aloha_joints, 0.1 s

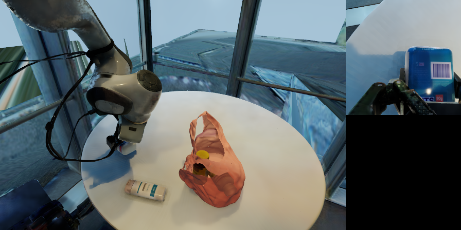R joints 5 19 2 -138 55 144 48, 468 129 36, -1 49 -87, 100 1 -1, 59. Camera 163 -389 525, 64 56 -53, 67 -75 1
[0.085, 0.327, 0.032, -2.402, 0.961, 2.513, 0.831, 0.68]

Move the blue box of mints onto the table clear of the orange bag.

[0.084, 0.337, 0.036, -2.396, 0.976, 2.521, 0.819, 0.21]
